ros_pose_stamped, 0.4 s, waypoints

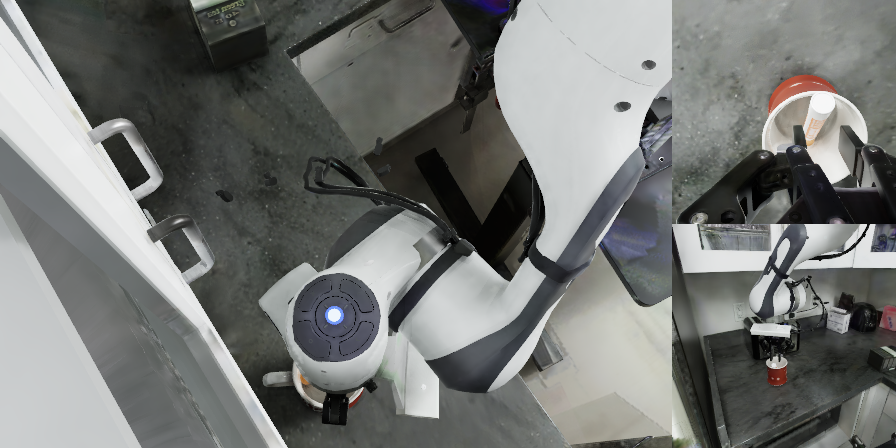R 594 177 120, -3 1 -100, 55 84 -1, 32. Camera 652 271 1056, -14 -26 -95, -88 47 0
pose: {position: {x: 0.5939, y: 0.1767, z: 0.1199}, orientation: {x: -0.286, y: -0.958, z: -0.001, w: 0.015}}
gripper: {position: 0.0322}

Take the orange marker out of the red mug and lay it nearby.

pose: {position: {x: 0.5948, y: 0.1802, z: 0.0754}, orientation: {x: -0.270, y: -0.963, z: -0.003, w: 0.007}}
gripper: {position: 0.0320}
